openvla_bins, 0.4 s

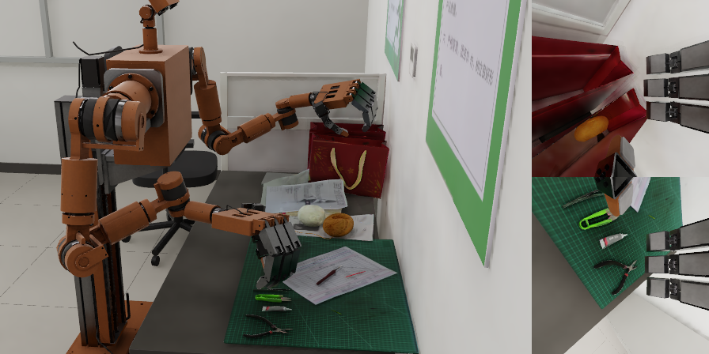R 11 232 1581, 0 94 33, -4 -33 94, 54, tips -134 -49 135, -154 -111 132, -132 -141 130, -108 -166 117. L 321 -177 2318, 28 82 50, 91 -40 14, 53, tips -134 59 129, -148 120 128, -122 145 127, -97 170 116. Camera 866, 0 -94 -34

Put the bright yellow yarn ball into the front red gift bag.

128 128 128 128 128 128 119 128 128 128 128 128 128 128 128 128 128 128 128 123 116 119 128 128 128 110 128 128 128 128 128 128 128 128 128 128 128 128
